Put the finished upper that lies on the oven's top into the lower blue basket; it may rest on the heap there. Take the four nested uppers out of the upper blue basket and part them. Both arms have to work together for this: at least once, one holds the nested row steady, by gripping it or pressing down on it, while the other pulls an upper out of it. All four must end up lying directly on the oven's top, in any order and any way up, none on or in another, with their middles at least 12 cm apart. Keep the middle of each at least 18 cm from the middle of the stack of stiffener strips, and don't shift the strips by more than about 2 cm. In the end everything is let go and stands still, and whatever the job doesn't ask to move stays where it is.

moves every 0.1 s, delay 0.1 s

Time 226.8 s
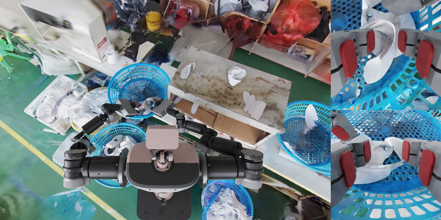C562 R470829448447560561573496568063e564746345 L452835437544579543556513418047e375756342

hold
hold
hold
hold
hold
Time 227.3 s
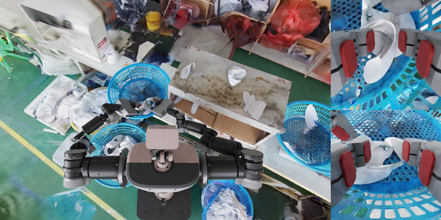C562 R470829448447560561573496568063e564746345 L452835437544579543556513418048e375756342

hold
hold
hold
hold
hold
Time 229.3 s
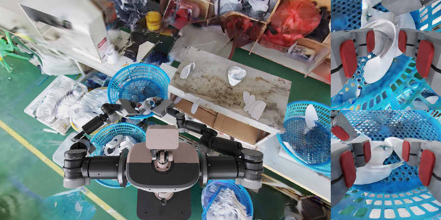C562 R470829448447560561573496568063e564746345 L452835437544579543556513418048e375756342

hold
hold
hold
hold
hold
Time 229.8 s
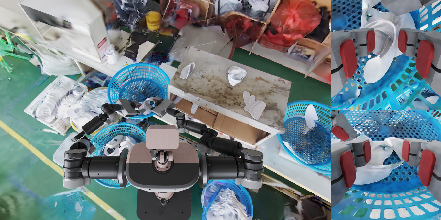C562 R470829448447560561573496568063e564746345 L452835437544579543556513418048e375756342

hold
hold
hold
hold
hold
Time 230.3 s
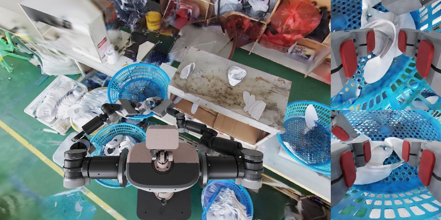C562 R470829448447560561573496568063e564746345 L452835437544579543556513418047e375756342

hold
hold
hold
hold
hold
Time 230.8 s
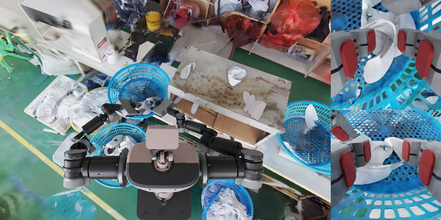C562 R470829448447560561573496568063e564746345 L452835437544579543556513418046e375756342

hold
hold
R501501500
R501501500e501499501 Le500500500
R500501499
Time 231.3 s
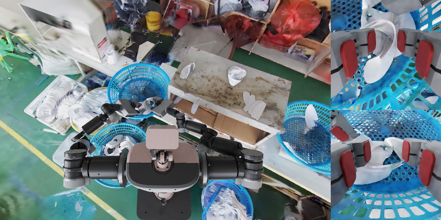C562 R470829448447560561573496568063e564746345 L452835437544579543556513418044e375756342

R501502499499500499500
R502502498
R501500499500500499500
R501500499
R501502498499500499500
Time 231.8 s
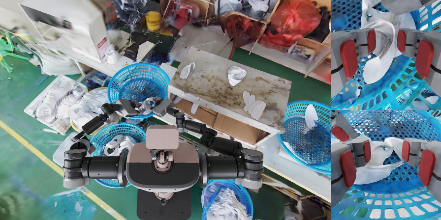C562 R470828448448560560573496568063e564745345 L452835437544579543556513418044e375756342

R501503498
R501501499
R501501499
hold
hold
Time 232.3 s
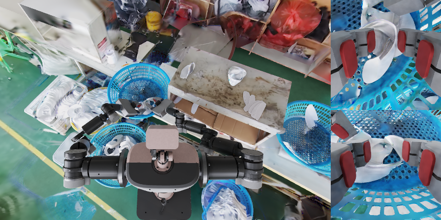C562 R471829447448561560573495568063e565747345 L452835437544579543556513418046e375756342

hold
hold
hold
hold
hold
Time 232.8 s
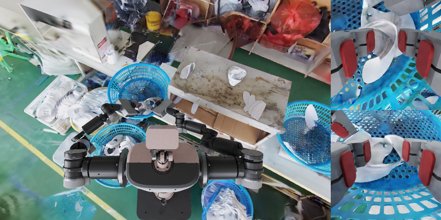C562 R471829447449561560573495568063e565747345 L452835437544579543556513418047e375756342

hold
hold
hold
hold
hold
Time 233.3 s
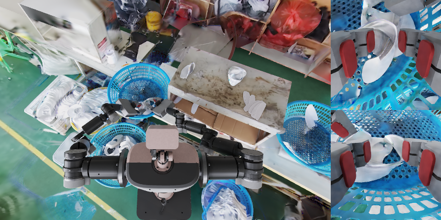C562 R471829447449561560573495568063e565747345 L452835437544579543556513418048e375756342

hold
hold
hold
hold
hold
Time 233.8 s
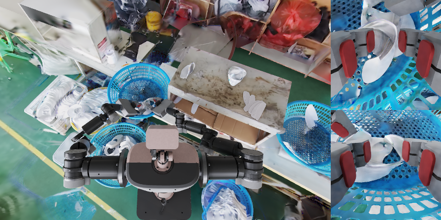C562 R471829447449561560573495568063e565747345 L452835437544579543556513418048e375756342

hold
hold
hold
hold
hold
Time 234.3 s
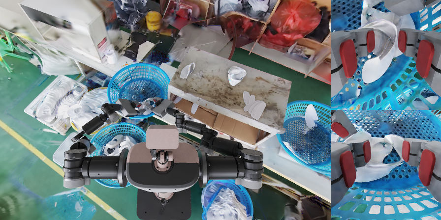C562 R471829447449561560573495568063e565747345 L452835437544579543556513418048e375756342

hold
hold
hold
hold
hold
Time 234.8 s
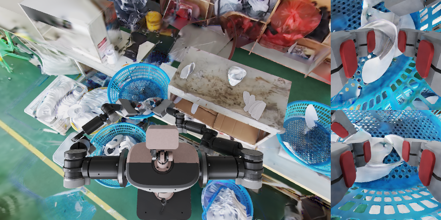C562 R471829447449561560573495568063e565747345 L452835437544579543556513418047e375756342

hold
hold
hold
hold
hold
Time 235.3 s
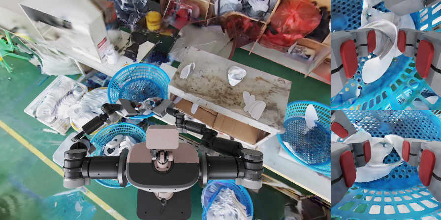C562 R471829447449561560573495568063e565747345 L452835437544579543556513418045e375756342

hold
hold
hold
hold
hold
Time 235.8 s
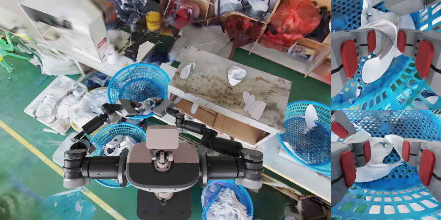C562 R471829447449561560573495568063e565747345 L452835437544579543556513418045e375756342

hold
hold
hold
hold
hold
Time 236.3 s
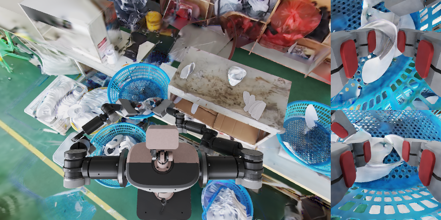C562 R471829447449561560573495568063e565747345 L452835437544579543556513418045e375756342

hold
hold
hold
hold
L500500500500500500505
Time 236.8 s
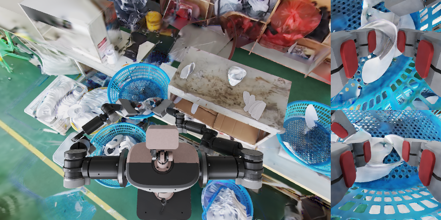C562 R471829447449561560573495568063e565747345 L452835437544579543556513418043e375756342

hold
hold
hold
hold
hold
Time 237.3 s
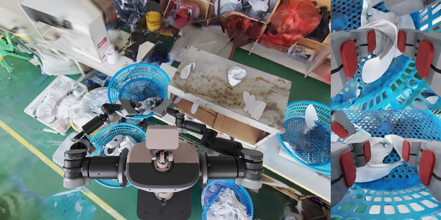C562 R471829447449561560573495568063e565747345 L452835437544579543556513418045e375756342

hold
hold
hold
hold
hold
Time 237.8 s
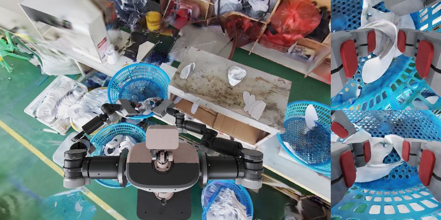C562 R471829447449561560573495568063e565747345 L452835437544579543556513418044e375756342

hold
hold
hold
hold
hold
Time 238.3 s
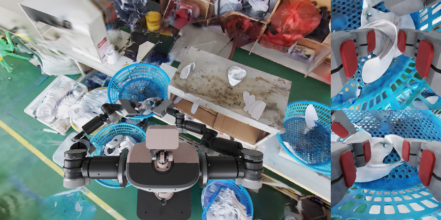C562 R471829447449561560573495568063e565747345 L452835437544579543556513418045e375756342

hold
hold
hold
hold
L500500500500500500463
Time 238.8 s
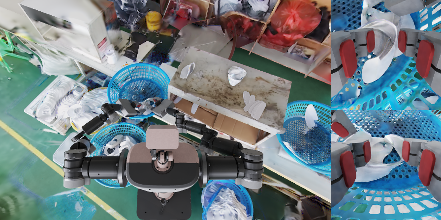C562 R471829447449561560573495568063e565747345 L452835437544579543556513418048e375756342

L500500500500500500464
L500500500500500500494
L500500500500500500508
hold
hold
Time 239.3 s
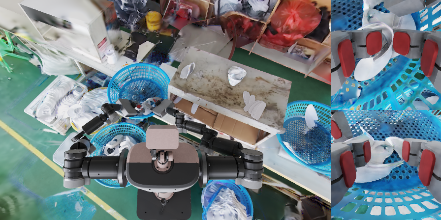C562 R471829447448561560573495568063e565747345 L452835437544579543556513418009e375756342

hold
hold
hold
hold
hold
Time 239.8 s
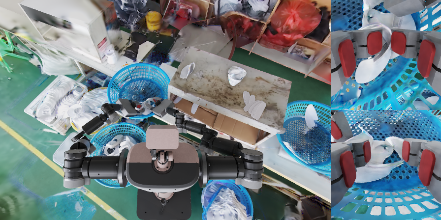C562 R471829447448561560573495568063e565747345 L452835437544579543556514418010e375756342

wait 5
R500501499499499499500 L496498502
R501502498 L492496505
R501502499 L491496506
R502503499 L490496505
R502503499 L490494505
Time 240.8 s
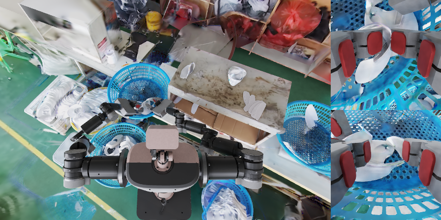C562 R471829447448562559573495569063e565747345 L449834438544579542556512418009e374755342

Re495498497 L491491505
Re494498497 L492492505
R500500500500500500500 L500500500
R500500500500500500500 L500500500
R496496499 L498499501
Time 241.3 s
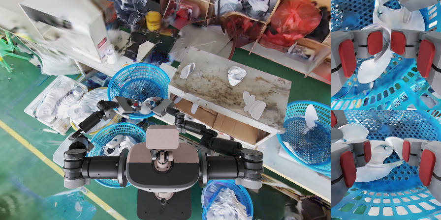C562 R471828447448561560572494569063e565747344 L446832440543579543556513418009e372753343

R498499499
hold
hold
hold
hold
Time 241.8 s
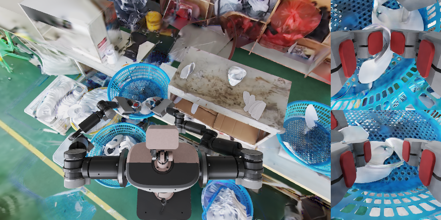C562 R471828447448561560573494568063e565748344 L446832439544579542556513418009e372753343

hold
hold
hold
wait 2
R500501500
R500502500
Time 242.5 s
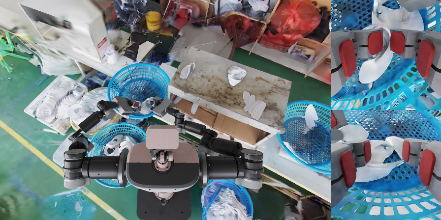C562 R471829447448561560572494569063e565748344 L446832439544579542556513418009e372753343

R500502500499501500500
hold
Re502500501 Le500500500
R501501500
Re501500501 Le500500500
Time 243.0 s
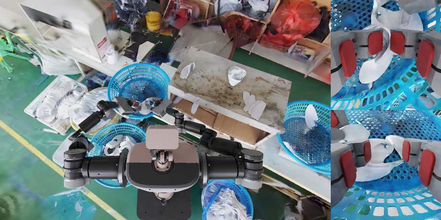C562 R470829447448561560573495568063e564746344 L446832439544579542556513418009e372753343

R501502499
Re500498501 Le500500500
R500501500
R500502499499500500500
hold
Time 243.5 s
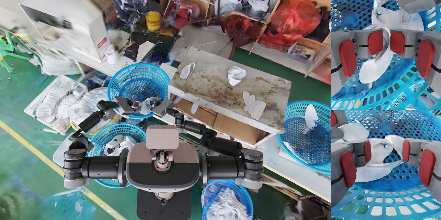C562 R471830447448562560573495569063e564746344 L446832439544579542556513418009e372753343

hold
hold
hold
hold
hold
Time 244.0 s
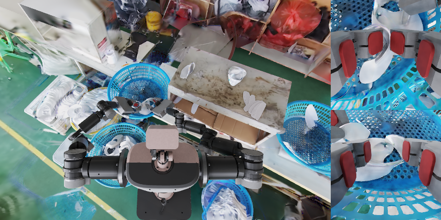C562 R470830446448562559573495569063e564746345 L446832439544579542556513418009e372753343

hold
L503500498
L506501496
L506503496
L505502497
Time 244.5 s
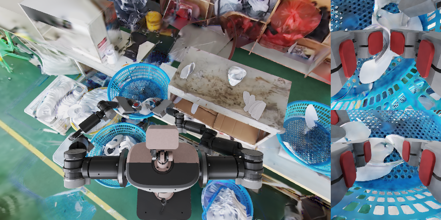C562 R470830446448562559573496568063e564746345 L447832439543579543556513418009e372753343

L504501497
L505502497
L505502497
L504501497
L504501497
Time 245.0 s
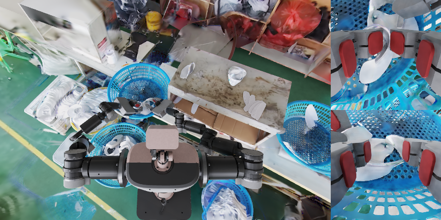C562 R470830446448562559573496569063e564746345 L449832438543579543556513418009e373754342

L503501498
L503502498
L503502498
L503501498
L502501499
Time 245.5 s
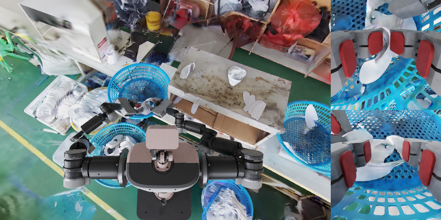C562 R470830446448562559573496569063e564746345 L450833437543579543556514418009e374755342

L502501499
L502501499
L502501499
L502502498
L501501499
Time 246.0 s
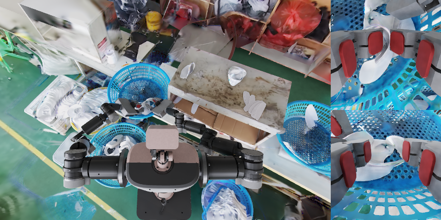C562 R470830446448562559573496569063e564746345 L451833437543579543556514418009e374756342

L501501499
L501502499
L501502499
L501502499
L501502499
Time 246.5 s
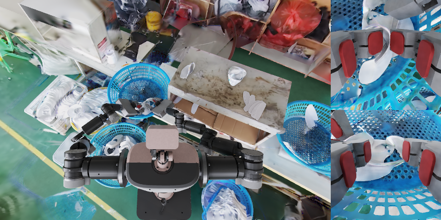C562 R470830446448562559573496569063e564746345 L452834437543579543556514418009e375756341

L502502499
L501502499
hold
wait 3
L496498502
L491496505
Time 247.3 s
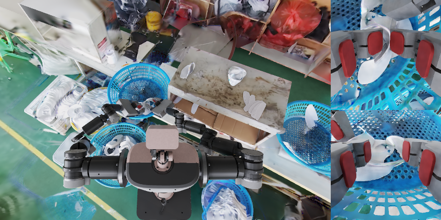C562 R470829446448562559573496569063e564746345 L453834436544579543556514418009e375756341

L489495507
L488495507
L490493506
L491491506
L491490506
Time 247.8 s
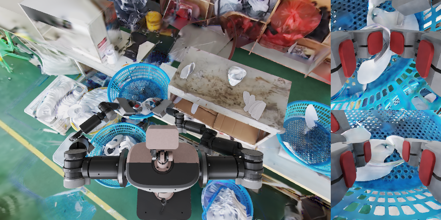C562 R470829446448562559573496569063e564746345 L448833438544579542556512418009e372754342

L491489506
L492489505
L493489505
L493488505
L493488505
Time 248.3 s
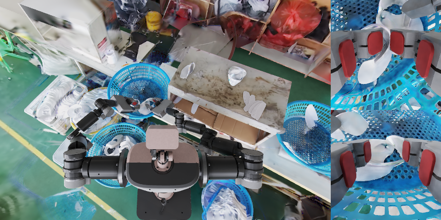C562 R470830446448562559573496569063e564746345 L443827440544579542556512418009e370750344

L496492504
L497491503
L497488503
L497486504
L497486504
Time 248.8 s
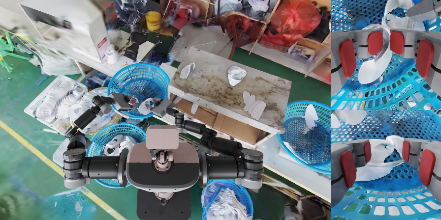C562 R470830446448562559573496569063e564746345 L441822442543580542557512418009e369747345

L497486504
L497486504
L498489503
L498490503
L497487503
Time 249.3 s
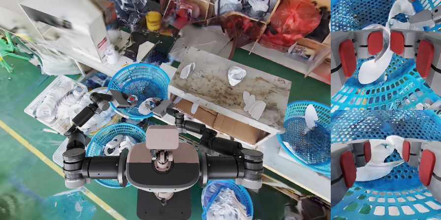C562 R470829446448562559573496569063e564746345 L439816444543580542557512418009e368744347

L497486504
L498486504
L498486503
L498486503
L498489503
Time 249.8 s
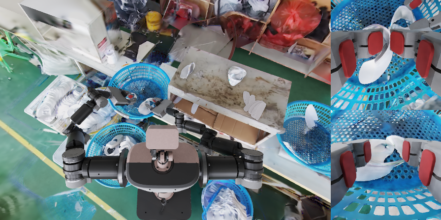C562 R470829446448562559573496569063e564746345 L438808445544580542556512418009e368740349

L499494502
hold
hold
hold
R501494499
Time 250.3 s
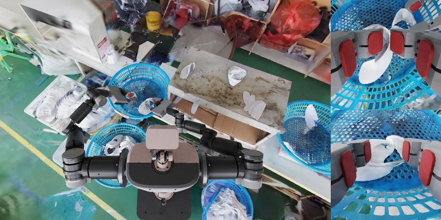C562 R470829446448562559573496569063e564746345 L438806446544579542556512418009e368738349

R503488498
R501494496
R502494496
R503490495e506514492
R504489494e506515491
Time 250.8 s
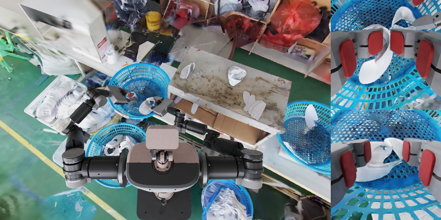C562 R472825446449562559573495568062e570751345 L438806446544579542556513418009e368738349

R504489493
R503489495
R503489495
R505490493
R506490493
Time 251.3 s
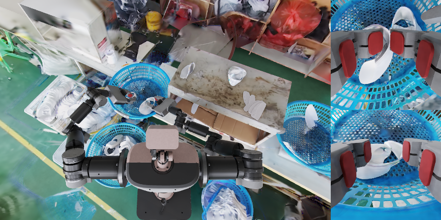C562 R475819443449562560573495568062e574756342 L438806446544579542556513418009e368738349

R505489493
R505490493
R505490493
R503494496
R504495495500500500514
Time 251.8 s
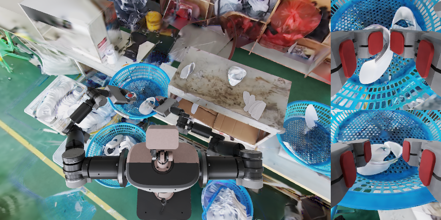C562 R478813440449562560573496568062e578759342 L438806446544579542556513418009e368738349

R507494492500500500514
R508494490
R508494490e504509492
R507493491e503508492
R507494491
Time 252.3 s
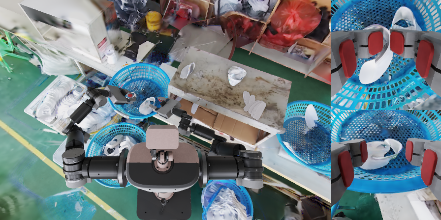C562 R481811436449562559573495568075e581762340 L438806446544579542556513418009e368738349

R508493490
R505497494
R504496494500500500513
R507495491500500500511
R508494490
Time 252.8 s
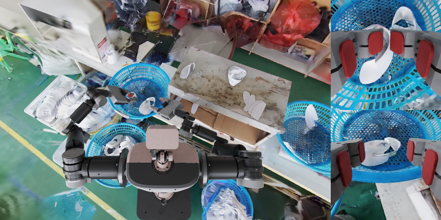C562 R485807431449562560573496568084e584765338 L438806446544579542556513418009e368738349

R508494491
R509495490
R508495490e502506492
R508495490e501506492
R505497493
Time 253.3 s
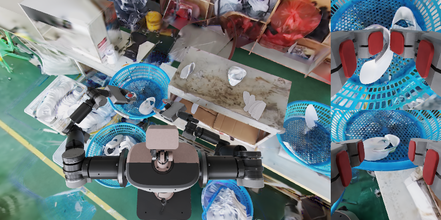C562 R489804426449562559573495568085e588767335 L438806446544579542556513418009e368738349

R504496494500500500512
R507495491500500500512
R508494490
R508494491
R508495490
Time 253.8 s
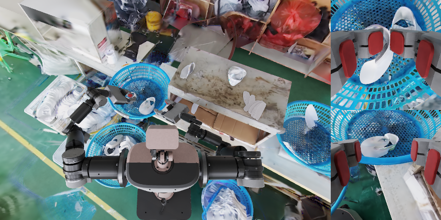C562 R493801422449562560574496568095e590769333 L438806446544579542556513418009e368738349

R508495490
R507495491
R505496494
R504497495500500500512
R505497494500500499512
